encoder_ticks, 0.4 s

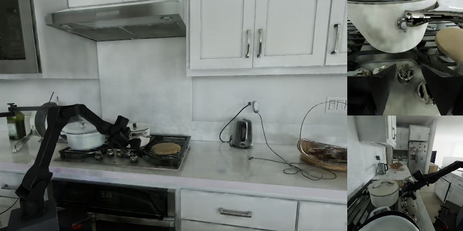R joints 27 116 75 1 -11 -9, 469 277 71, 58 52 -63, 66 -75 0, 53. Camera 78 -829 456, 53 83 -17, 84 -54 -1
2355,3373,2905,2063,1919,1943,53

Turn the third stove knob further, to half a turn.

2366,3347,2873,2068,1902,1931,41
